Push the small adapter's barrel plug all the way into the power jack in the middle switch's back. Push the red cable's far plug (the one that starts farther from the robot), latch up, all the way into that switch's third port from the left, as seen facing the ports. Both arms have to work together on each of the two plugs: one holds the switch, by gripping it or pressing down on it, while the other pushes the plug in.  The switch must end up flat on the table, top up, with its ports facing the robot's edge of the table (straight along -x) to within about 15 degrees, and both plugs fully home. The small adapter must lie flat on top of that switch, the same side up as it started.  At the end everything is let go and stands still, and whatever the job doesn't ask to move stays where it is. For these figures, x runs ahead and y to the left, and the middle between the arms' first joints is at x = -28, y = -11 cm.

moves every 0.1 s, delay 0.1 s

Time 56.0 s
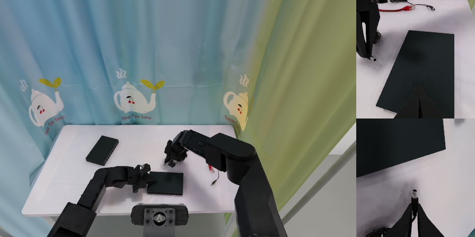C544 R491717402449585490415451518007e553634353 L483716375581555521520508402000e407686302

R476505497502484501494 L484548477489499509500
R479510498501495499494 L484548477489500509500
R483506495 L484548477489500509500
R485500496 L484548477489499509500
R485493498 L484548477489499509500
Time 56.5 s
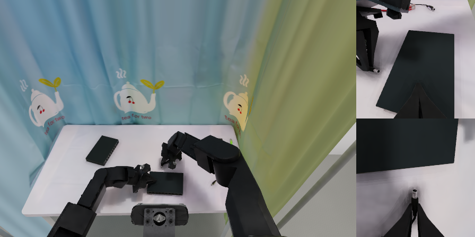C544 R488722402450585485413451507007e544636353 L483716375581555521520508402000e407686302

R484492498 L484548477489499509500
R484492497501497501494 L484548477489499509500
R484492497501497501494 L484548477489500509500
R486494497 L484548477489500509500
R489494498 L484548477489499509500
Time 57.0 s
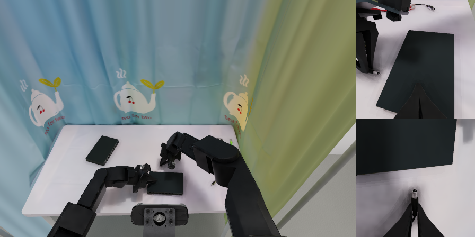C544 R486721401450585485413450506007e543636353 L483716375581555521520508402000e407686302

R494495500 L484548477489499509500
R499496502 L484548477489499509500
R500497502 L484548477489499509500
L484548477489500509500
L484548477489500509500
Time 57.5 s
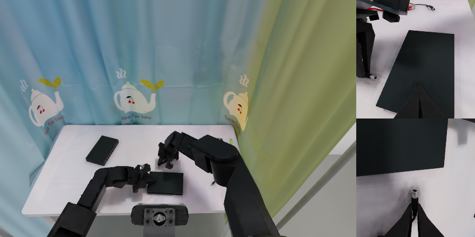C544 R484720401450585484413450504007e542636353 L483716375581555521520508402000e407686302

L484548477489499509500
R497500499 L484548477489499509500
R494499498 L484548477489499509500
R491498498 L484548477489499509500
R491498495 L484548477489500509500
R492498493 L484548477489500509500
R496499493 L484548477489499509500
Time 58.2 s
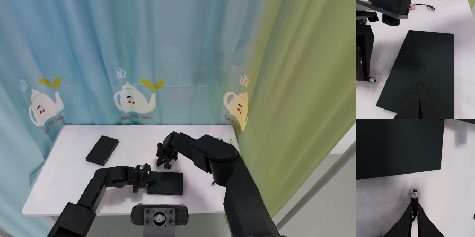C544 R482720399451586485413451504007e542635353 L483716375581555521520508402000e407686302

R499499495 L484548477489499509500
R504499498 L484548477489499509500
R505499500 L484548477489499509500
R505499502 L484548477489500509500
R504499502 L484548477489500509500
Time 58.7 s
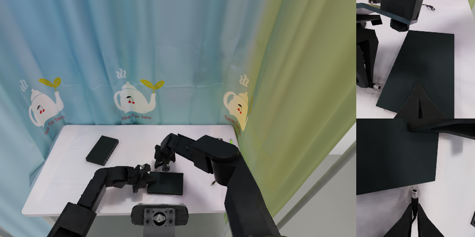C544 R481720397451586484413451503007e543635353 L483716375581555521520508402000e407686302

R504499502 L484548477489499509500
R504499502 L484548477489499509500
R503499503 L484548477489499509500
R501499502 L484548477489500509500
L484548477489500509500
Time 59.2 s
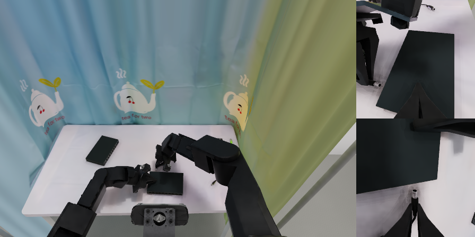C544 R481720398451586484413451503007e544635353 L483716375581555521520508402000e407686302

L484548477489499509500
L484548477489499509500
L484548477489499509500
R500501499 L484548477489500509500
R500501497 L484548477489500509500
R499501495 L484548477489499509500
R499501494 L484548477489499509500
R499501495 L484548477489499509500
R499500495 L484548477489500509500
